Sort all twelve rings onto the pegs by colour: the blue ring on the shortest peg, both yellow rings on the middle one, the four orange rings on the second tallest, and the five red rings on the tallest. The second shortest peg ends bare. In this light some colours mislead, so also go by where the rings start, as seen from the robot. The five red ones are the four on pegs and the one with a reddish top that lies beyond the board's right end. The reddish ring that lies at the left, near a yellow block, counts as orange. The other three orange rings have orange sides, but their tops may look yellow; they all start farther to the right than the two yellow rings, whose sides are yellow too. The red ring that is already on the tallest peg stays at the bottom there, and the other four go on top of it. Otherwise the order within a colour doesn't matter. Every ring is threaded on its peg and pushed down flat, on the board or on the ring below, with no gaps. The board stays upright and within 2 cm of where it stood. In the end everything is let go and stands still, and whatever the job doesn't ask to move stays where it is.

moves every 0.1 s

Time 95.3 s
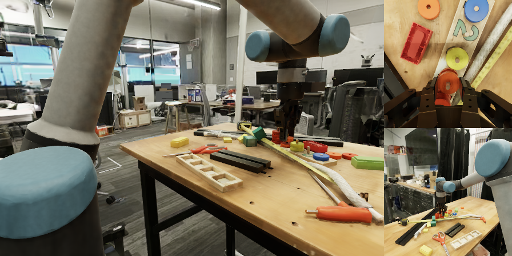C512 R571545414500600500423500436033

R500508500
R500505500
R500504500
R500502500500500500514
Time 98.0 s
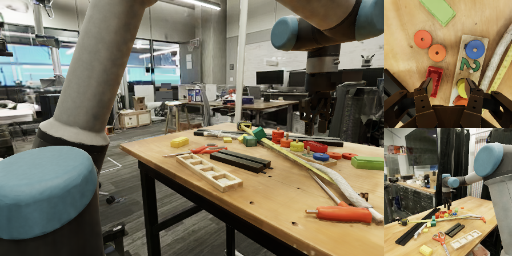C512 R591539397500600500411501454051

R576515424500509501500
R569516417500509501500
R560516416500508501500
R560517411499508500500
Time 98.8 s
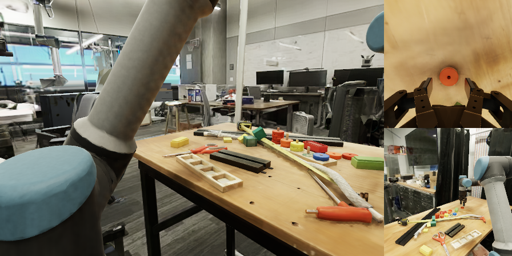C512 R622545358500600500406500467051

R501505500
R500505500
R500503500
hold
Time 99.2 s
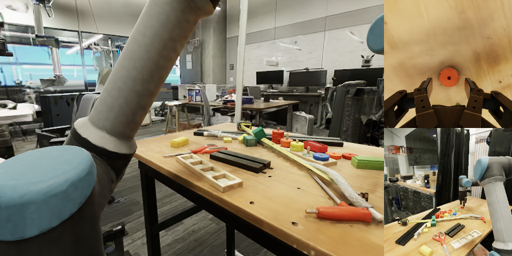C512 R622546358500600500406499467051

hold
R499505500
R499509500
R499512500
R499513500
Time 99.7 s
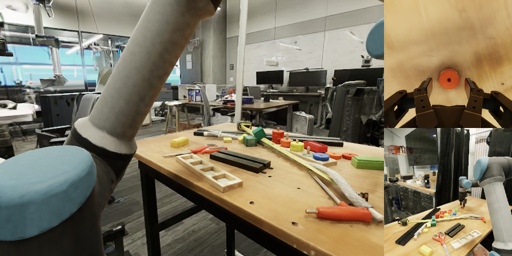C512 R622549358500600500406500467051

R499512500
R499511500
R499508500
R499507500
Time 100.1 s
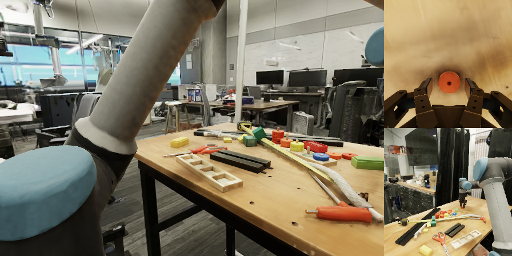C512 R622552358500600500406500467051

R499504500500500500490
R499503500500500500490
R498502500500500500491
hold
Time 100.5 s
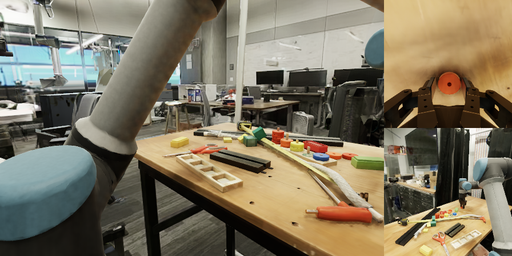C512 R622552358500600500406500467041

hold
hold
R500499500500500500460
R500499500500500500460
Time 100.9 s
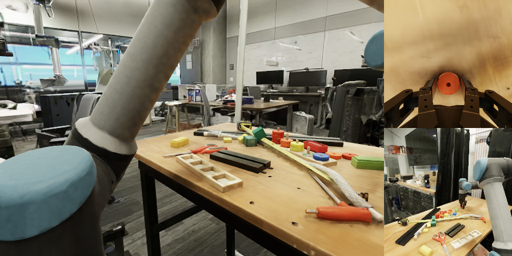C512 R622553358500600500406499467036

R500499500500500500461
R500499500500500500467
R500499500500500500467
R500499500500500500467
R500492500
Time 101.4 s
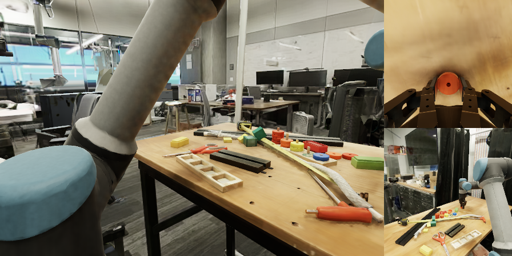C512 R622553358499600500406499467033

R500485500
R497473503
R495466507
R489463513
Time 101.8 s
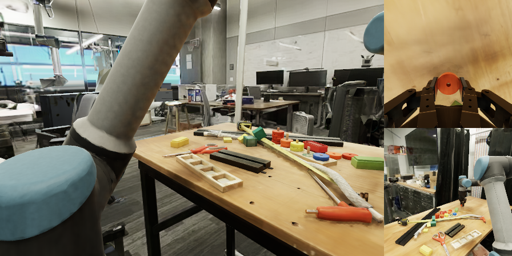C512 R620544360499600500406499467033

R486466517
R489478513
R496489506
R501497501
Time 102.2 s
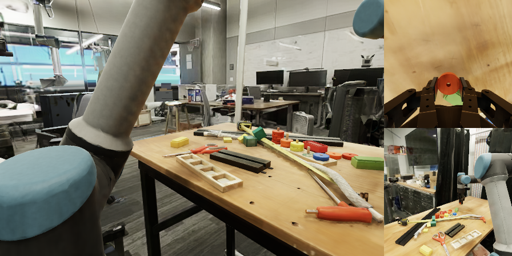C512 R617538363499600500406499467033

R501497500
R500498500
hold
hold
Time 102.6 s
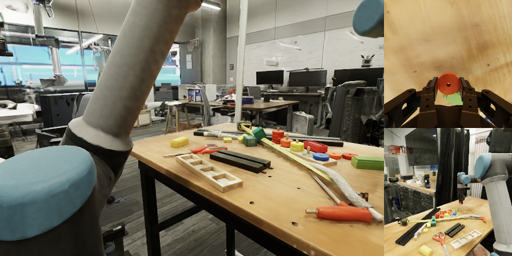C512 R617537364500600500406499467033

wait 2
R489500518
R460500561
R420501609
R435501584
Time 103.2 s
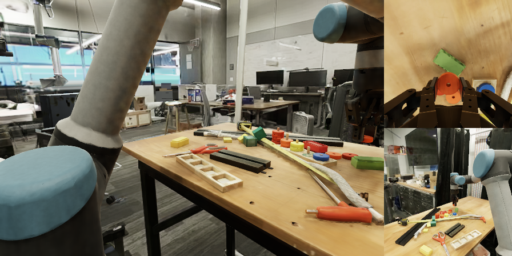C512 R600537387499600500406499467033

R420502585
R415502576
R425502566
R455501534
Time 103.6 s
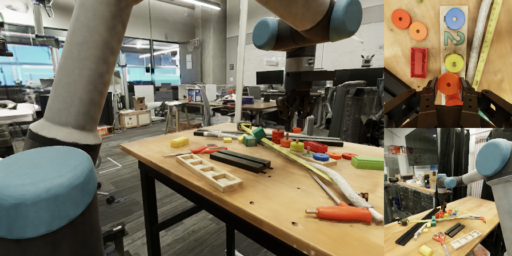C512 R574537411500600500406499467033

R484501511
R487502509
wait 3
R500502500
R500503500
R500504500
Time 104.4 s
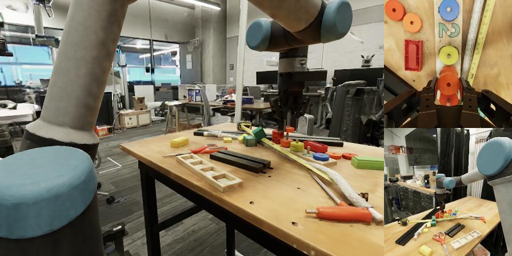C512 R571538414500600500406500467033

R499505499
R499505499
R500504499
R500502500
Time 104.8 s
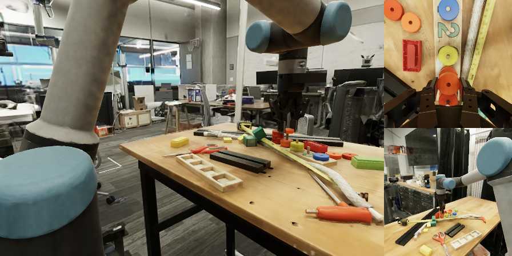C512 R571539413500600500406500467033

R500503500
R500503500
R501503500
R500503500
R500504500
R500504500
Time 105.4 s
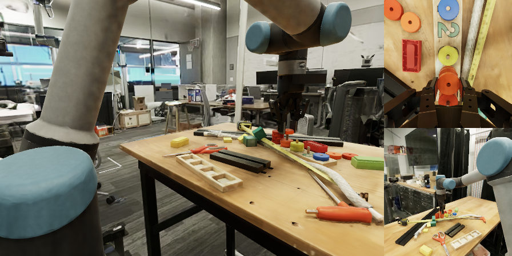C512 R571539414500600500406500467033

R501504500
R500504500
R500504499
R500504499
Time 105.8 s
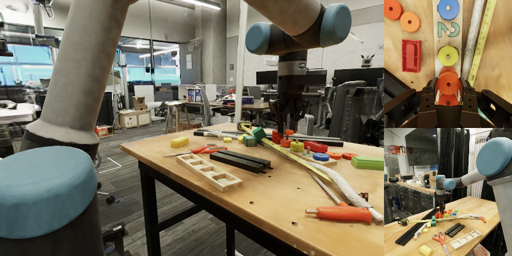C512 R571540414500600500406500467033

R500504500
R500504500
R500504500
R500503499
R500503500
R500503500
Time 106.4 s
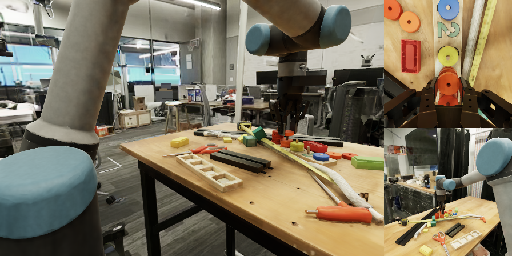C512 R571541413500600500406500467033

hold
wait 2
R500502500
R500504500
R500506500
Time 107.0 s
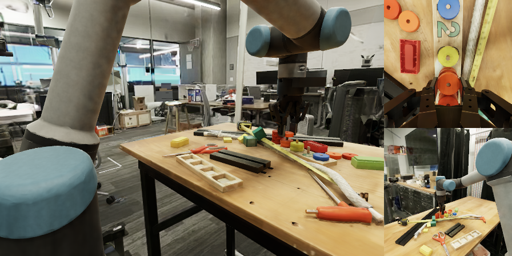C512 R571542414500600500406500467033

R500506500
R500506500
R500506500
R500505499
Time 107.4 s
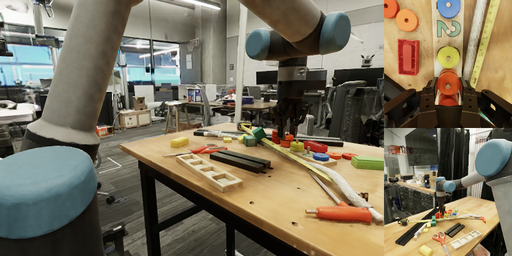C512 R571544414500600500406500467033

R500504499
R500502500500500500514
R500501500500500500510
R500500500500500500510
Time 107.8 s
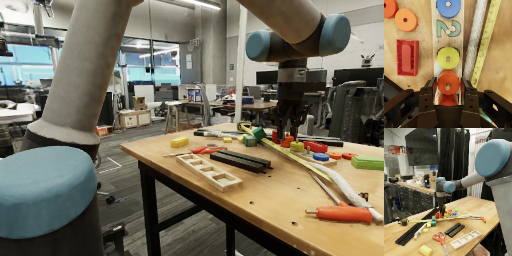C512 R571544413500600500406500467041

R500499500500500500505
R500490500
R500480500
R503478499501492499508
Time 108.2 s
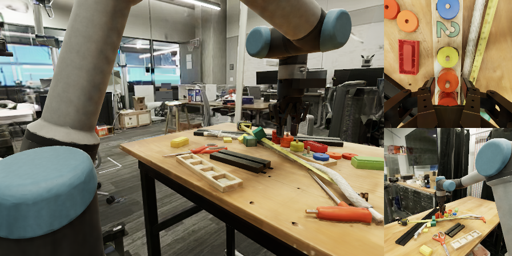C512 R571541413499600500406499466043

R505481497501484499508
R505489497501486499507
R503492499500494500500
R501495500
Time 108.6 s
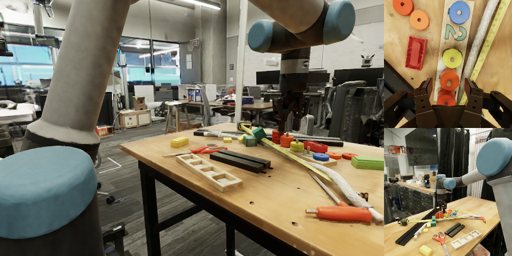C512 R572538413499600500411499454051

R501495500
R500497500
R500497500
R500497500
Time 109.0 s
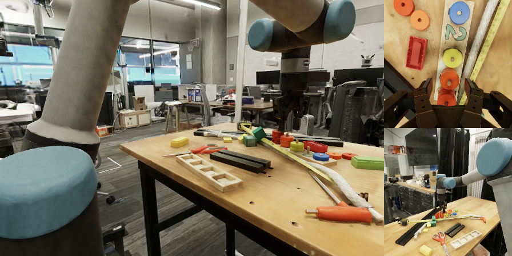C512 R572538413499600500411499454051

R500498500
hold
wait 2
R503500498500498499500
R511503494500494500500
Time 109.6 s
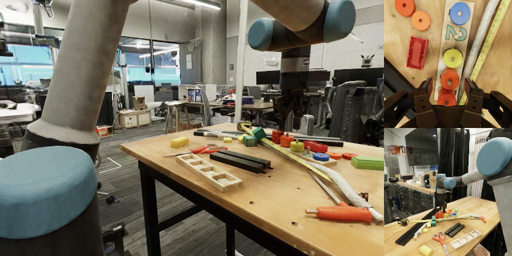C512 R573538412500600500412500452051

R522507488500489500500
R531511481500484500500
R537514476500480500500
R540516473500478500500
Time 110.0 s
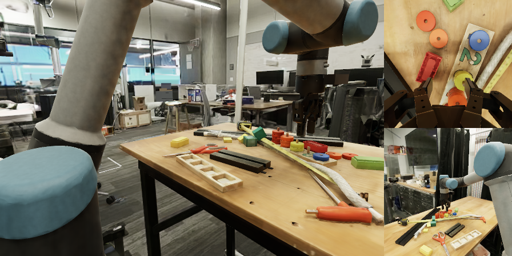C512 R583540406500600500423500436051

R540517472500478501500
R535517474500481501500
R528515478500484501500
R518511486500490500500
